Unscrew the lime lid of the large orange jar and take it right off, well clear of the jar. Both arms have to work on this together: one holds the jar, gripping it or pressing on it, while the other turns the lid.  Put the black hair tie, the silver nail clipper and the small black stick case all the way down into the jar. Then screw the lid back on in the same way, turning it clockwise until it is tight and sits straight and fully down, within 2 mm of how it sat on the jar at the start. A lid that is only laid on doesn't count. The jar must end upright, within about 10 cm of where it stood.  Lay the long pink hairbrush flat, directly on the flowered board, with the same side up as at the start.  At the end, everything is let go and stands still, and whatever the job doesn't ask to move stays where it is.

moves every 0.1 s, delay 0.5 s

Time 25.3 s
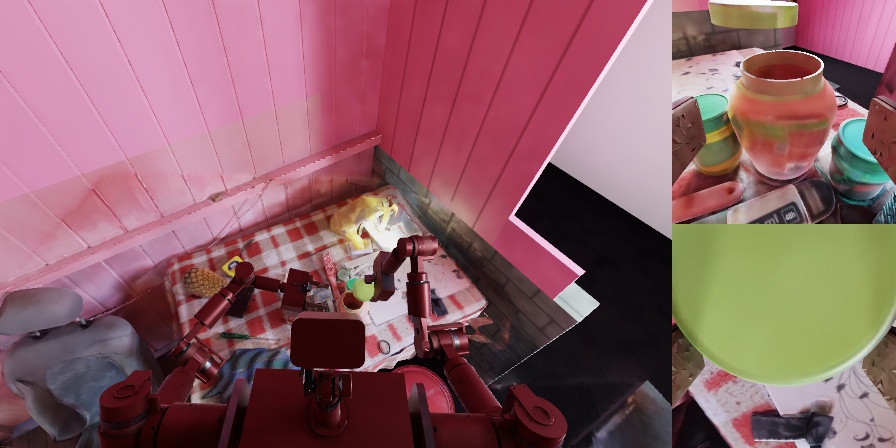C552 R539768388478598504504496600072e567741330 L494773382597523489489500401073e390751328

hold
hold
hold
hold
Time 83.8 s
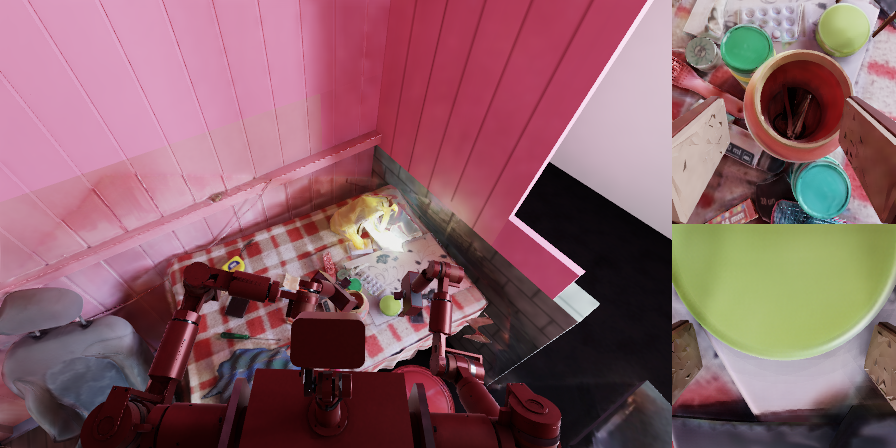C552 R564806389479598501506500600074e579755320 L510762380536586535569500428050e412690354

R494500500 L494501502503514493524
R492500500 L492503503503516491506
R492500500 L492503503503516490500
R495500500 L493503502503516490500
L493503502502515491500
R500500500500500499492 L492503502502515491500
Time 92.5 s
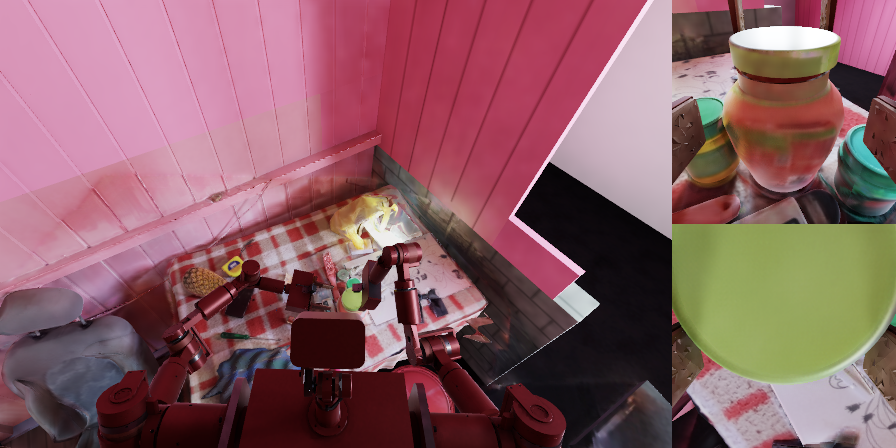C552 R524773380479598501506500600072e561743325 L498775382597522489488500401074e386742335

Re504500503
hold
hold
hold
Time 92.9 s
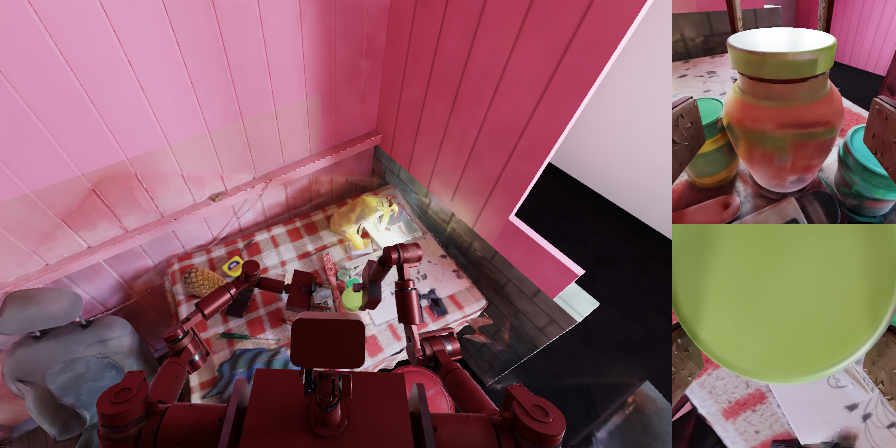C552 R524773380479598501506500600072e561743325 L498775382597522489488500401074e386742335

hold
hold
R499500500
R499502501 L506500500500500498500
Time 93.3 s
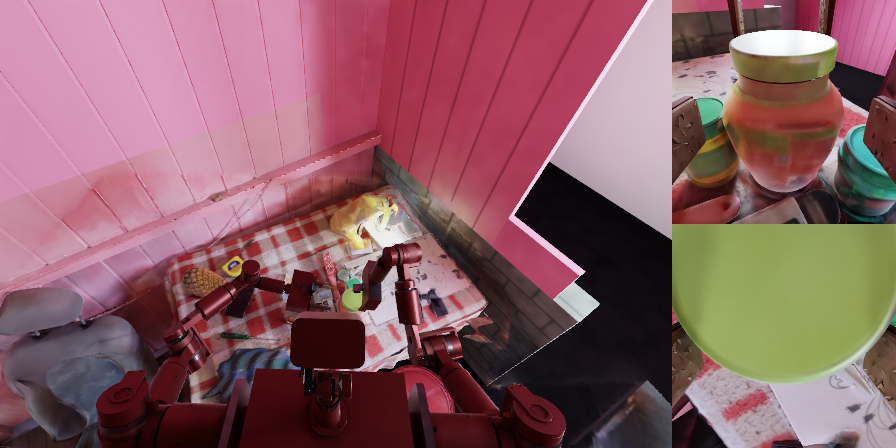C552 R524774380479598501506500600072e562744325 L498775382597522489488500401074e386742335

R500503500 L511501499500500496500
R500504500 L514500499500500495500
R500503500 L512500499499500496500
R500503500 L511500499499500497500
R500503500e506502502 L511501499500500497500
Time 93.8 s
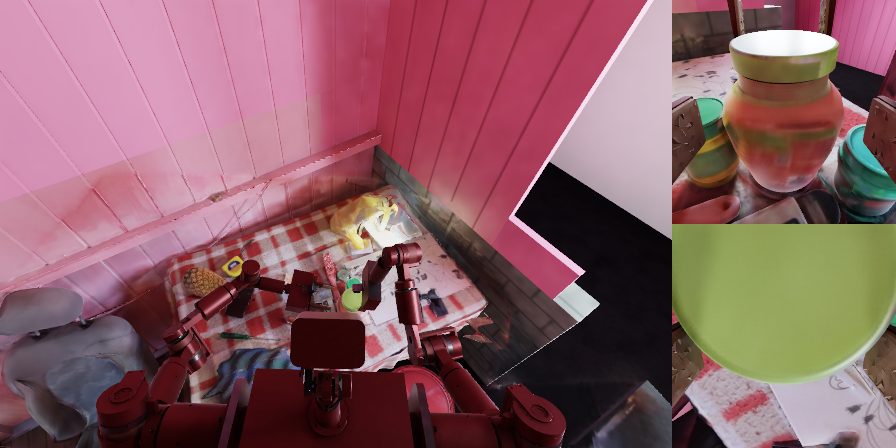C552 R524774380479598501506500600072e562744325 L498775383597521489489501401074e387743335

R500503500e507502503 L510501499500500497500
R500503500 L509500499
R500502500 L506500499
R500503500 L506500499
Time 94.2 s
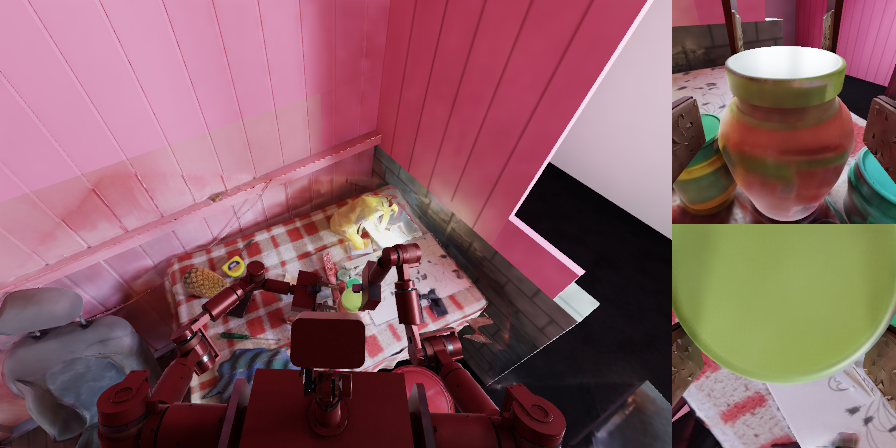C552 R524775380479598502506500600072e563744325 L503775382598515489489501401074e393744335

R500503500 L506501500500500499500
R500503500 L507501499
R500503500 L506500499
L504500500
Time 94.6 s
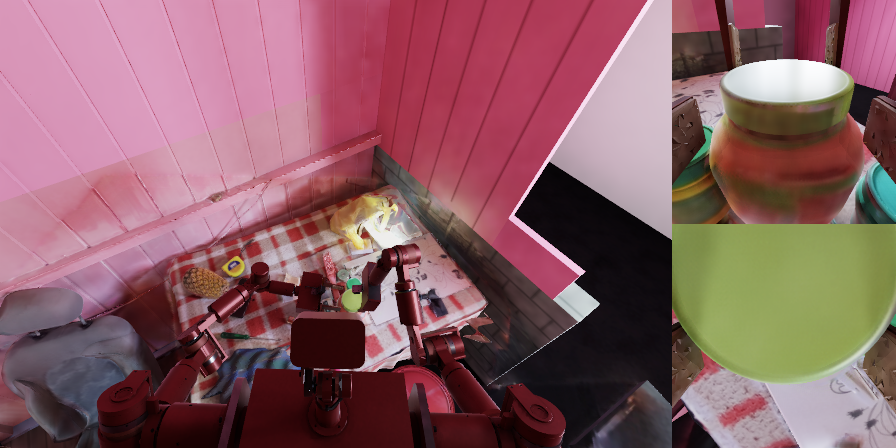C552 R524776380479598501506500600072e564745326 L507775382599512489488501401074e397745334

L501502500
L500504500
L500504500
L501504500
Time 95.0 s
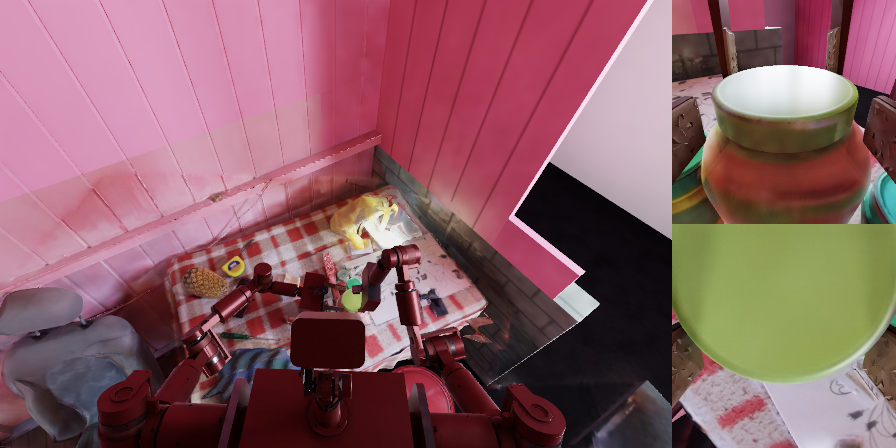C552 R524777380479598502506500600072e564745325 L510775381599511489488501401074e399745334

L500503500
Re505500503 L500503500
Re505500503 L500502500
L500502500
